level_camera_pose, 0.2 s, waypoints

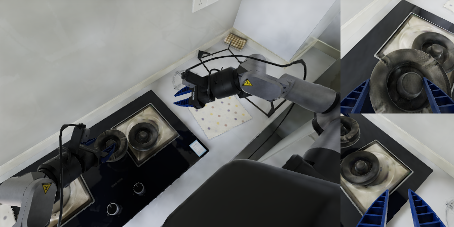R 29 577 396, -76 63 14, 10 -10 99, 30. L -254 647 240, 32 65 69, 94 -14 -31, 80. Camera 741, 0 87 50, 100 0 0
R507644349424563514510490599030 L437662310532565569594486469080

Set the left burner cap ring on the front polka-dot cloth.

R503642343423563509502488599031 L444659316536564568592486465039
